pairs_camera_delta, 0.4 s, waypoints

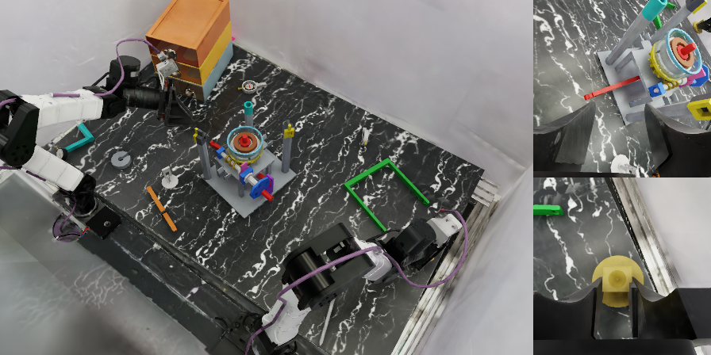R 397 172 1126, 73 -13 67, 54 72 -44, 30. L -207 -165 1212, 93 8 35, 28 44 -85, 61. Camera 1105, 1 -53 -85

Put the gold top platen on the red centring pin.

R: position x=-4 y=-3 z=-8 rotation rx=-0.2 ry=-0.1 rz=-0.5 grip=-30 | L: position x=+0 y=+0 z=+0 grip=-1
